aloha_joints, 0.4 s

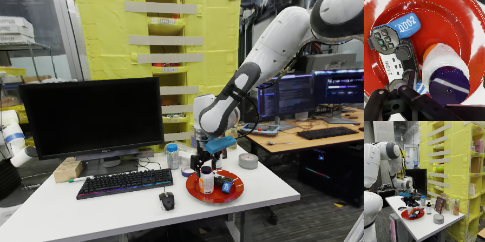R joints 6 20 9 -126 -3 144 18, 535 149 93, -2 -1 -100, -1 100 -1, 88. Camera 17 614 521, 80 -54 -26, -58 -82 -6
[0.111, 0.341, 0.162, -2.190, -0.057, 2.519, 0.306, 1.00]

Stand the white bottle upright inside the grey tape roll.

[0.112, 0.386, 0.153, -2.197, -0.074, 2.590, 0.316, 1.00]
